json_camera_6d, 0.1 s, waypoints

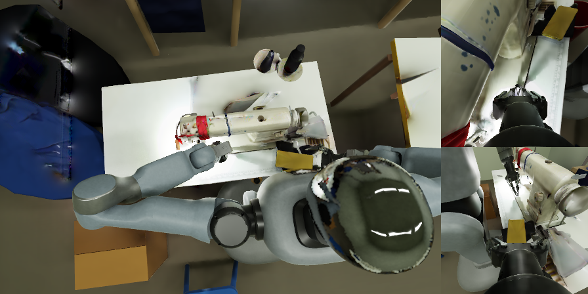R 363 59 1065, -65 5 76, 14 -97 18, 94. L 25 12 1137, 30 -8 95, 39 92 -4, 21. Camera 1136, -1 -18 -98
{"right": {"position": [0.363, 0.059, 1.065], "rotation": [-0.745, -0.227, -0.627, 0.142, -0.973, 0.183], "gripper": 0.094}, "left": {"position": [0.025, 0.012, 1.137], "rotation": [0.870, -0.386, -0.306, 0.392, 0.919, -0.045], "gripper": 0.021}}

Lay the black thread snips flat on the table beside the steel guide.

{"right": {"position": [0.376, 0.057, 1.049], "rotation": [-0.748, -0.227, -0.624, 0.144, -0.973, 0.181], "gripper": 0.095}, "left": {"position": [0.033, 0.023, 1.126], "rotation": [0.867, -0.384, -0.318, 0.387, 0.920, -0.058], "gripper": 0.000}}
